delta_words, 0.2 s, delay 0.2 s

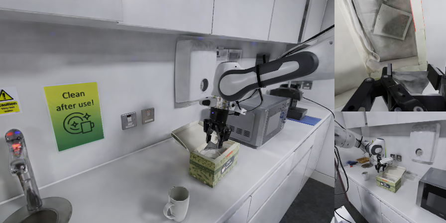R 201 371 671, -10 99 -5, 52 0 -85, 58. Camera 552, 0 31 95, 100 0 0

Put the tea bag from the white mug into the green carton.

R right 30 up 4 away 50 tipnear 4 ccw 6 tipleft 3 close 10
